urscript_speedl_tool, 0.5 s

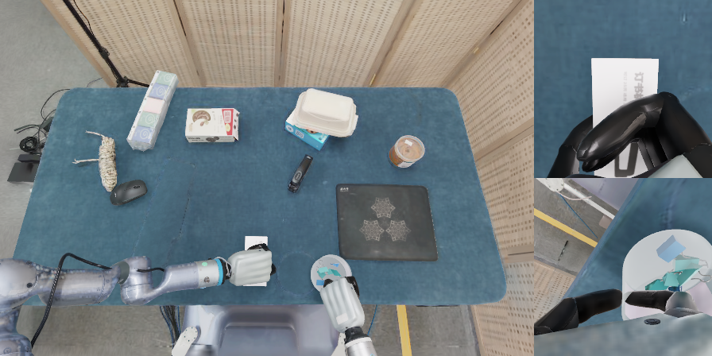R 199 808 -18, 32 92 21, -55 0 84, 1, tips 5 101 102, -10 110 137, -18 87 88, -34 86 78, -50 86 70. L -31 812 56, 0 98 20, 100 0 -1, 53, tips -8 91 121, 4 135 142, 15 84 91, 30 86 78, 46 87 67. Camera 851, 0 94 34, 100 0 0

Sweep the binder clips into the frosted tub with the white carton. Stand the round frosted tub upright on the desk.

speedl(in_tool([0.002, -0.001, 0.005, 0.00, 0.00, 0.00]), a=5) # right
rq_move(255) # right
set_thumb([0.000, 0.000, 0.000]) # right
set_index([0.000, 0.000, 0.000]) # right
set_middle([0.000, 0.000, 0.000]) # right
set_ring([0.000, 0.000, 0.000]) # right
set_little([0.000, 0.000, 0.000]) # right
speedl(in_tool([-0.001, 0.000, 0.002, 0.00, 0.00, 0.00]), a=5) # left
rq_move(215) # left
set_thumb([0.000, 0.000, 0.000]) # left
set_index([0.000, 0.000, 0.000]) # left
set_middle([0.000, 0.000, 0.000]) # left
set_ring([0.000, 0.000, 0.000]) # left
set_little([0.000, 0.000, 0.000]) # left
